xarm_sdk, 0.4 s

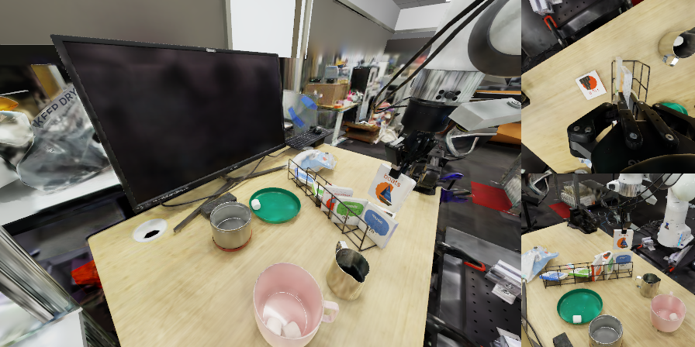R 371 12 228, 3 -5 -100, 48 88 -3, 12. Camera 356 515 444, 58 -63 -51, -73 -68 1
arm.set_servo_cartesian([370.7, 12.1, 228.4, -178.4, 3.0, 151.7])
arm.set_gripper_position(114)

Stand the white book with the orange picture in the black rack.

arm.set_servo_cartesian([380.0, 40.9, 226.4, -177.3, 0.3, 153.5])
arm.set_gripper_position(4)
